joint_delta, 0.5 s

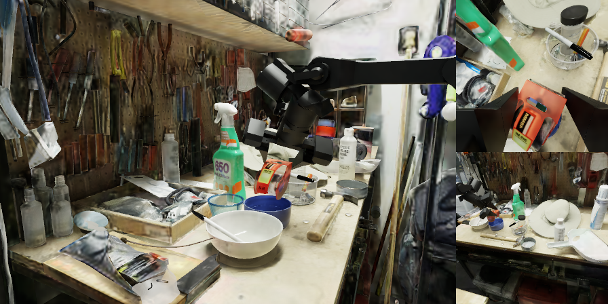R joints -12 130 131 -55 23 52, 540 -187 137, 44 -50 -74, -88 -39 -27, 55. Camera 323 474 290, 45 -87 -19, -89 -46 -1

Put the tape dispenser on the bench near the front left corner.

R557429431453486582481
